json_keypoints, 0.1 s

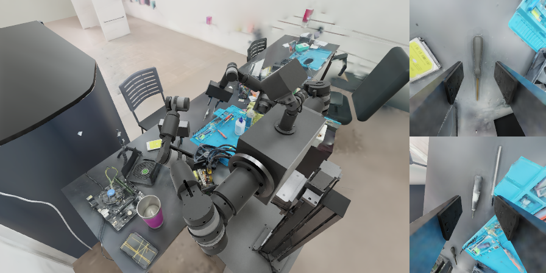R 559 -277 88, 31 15 -94, -76 -55 -34, 44. L 501 90 61, 6 -8 -99, -80 -59 0, 43. Camera -127 517 905, 47 -49 -73, -72 -69 0
{"right": {"points": [521.5, -295.4, 200.6, 583.3, -259.7, 99.0, 535.1, -294.8, 77.2]}, "left": {"points": [493.7, 99.7, 180.8, 475.3, 71.2, 61.5, 525.9, 108.6, 61.3]}}

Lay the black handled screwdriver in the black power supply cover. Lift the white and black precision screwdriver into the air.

{"right": {"points": [547.7, -278.8, 183.0, 604.1, -249.7, 76.4, 551.2, -278.5, 59.0]}, "left": {"points": [493.0, 101.3, 179.1, 475.0, 74.2, 59.7, 523.7, 110.1, 59.6]}}
